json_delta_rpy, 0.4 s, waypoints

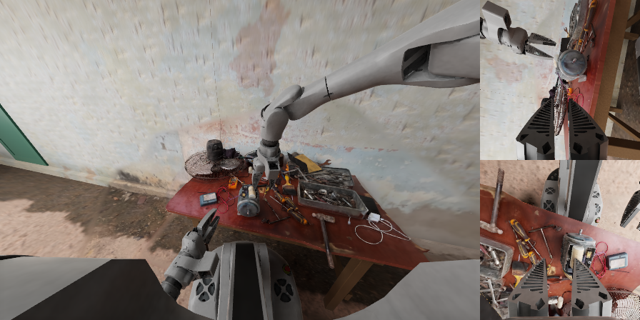R 261 -81 162, 21 0 -98, -7 100 -1, 68. L 156 130 91, 95 -31 0, -6 -17 -98, 36. Base. Camera -244 23 561, 89 0 -46, 1 -100 0

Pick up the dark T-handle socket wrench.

{"right": {"position": {"x": 3.5, "y": -43.9, "z": -11.0}, "rotation": {"roll": 0.5, "pitch": 1.3, "yaw": 13.6}, "grip": 0.33}, "left": {"position": {"x": 0.2, "y": 0.0, "z": -0.1}, "rotation": {"roll": -0.1, "pitch": 0.0, "yaw": 0.0}}, "base": {"forward": -0.1, "left": -0.1, "turn_left": 0.0}}
